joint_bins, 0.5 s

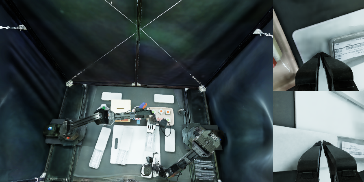R joints 44 17 29 -60 52 79, -165 -102 41, 38 57 -73, 88 2 48, 0. L joints 11 57 -50 -21 74 25, 38 -140 22, -31 -19 -93, -94 22 27, 0. Camera -212 -6 1234, 43 0 -90, 3 -100 2

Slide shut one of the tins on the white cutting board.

123 125 134 125 125 129 0 128 128 128 128 128 128 0
